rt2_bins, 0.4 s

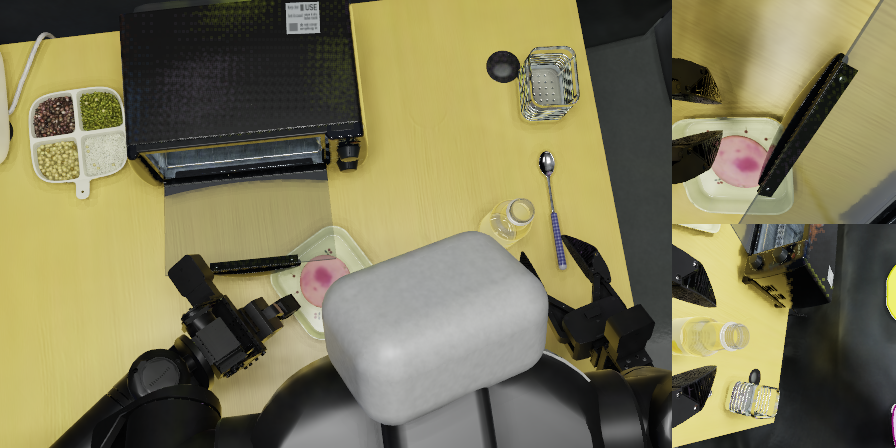R 215 -242 212, 88 23 -42, 26 -97 0, 59. L 181 144 43, 19 -32 -93, 47 -80 38, 26. Camera 82 71 1339, 18 -2 -98, -12 -99 0

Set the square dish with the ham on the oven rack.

0 128 128 128 128 128 128 90 132 122 111 128 128 128 195
